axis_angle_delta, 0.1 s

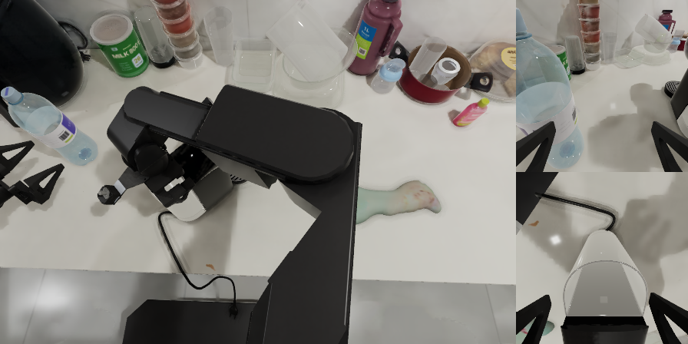R 427 16 196, -2 1 -100, 71 70 -1, 99. L 481 301 193, 82 -53 -21, -54 -84 0, 98. Camera 212 -191 761, 39 3 -92, 3 -100 -2

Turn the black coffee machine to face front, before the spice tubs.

right position: 1.9 -1.6 2.1; rotation: 0.00 -1.00 0.08 0.6; gripper: 10.0
left position: 0.0 0.0 0.0; rotation: 0.28 -0.95 0.15 0.1; gripper: 10.0
